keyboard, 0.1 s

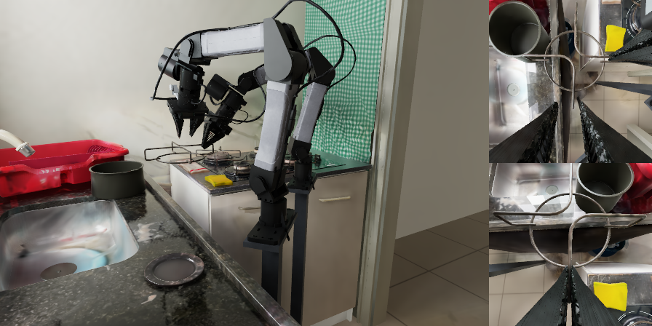R -128 193 1057, -53 80 -27, -43 1 90, 5. L -171 137 938, -19 92 35, 89 2 45, 34. Camera 348, 0 23 97, 100 0 0

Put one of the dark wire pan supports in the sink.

R> x5 L> a2 f10 w2 x1
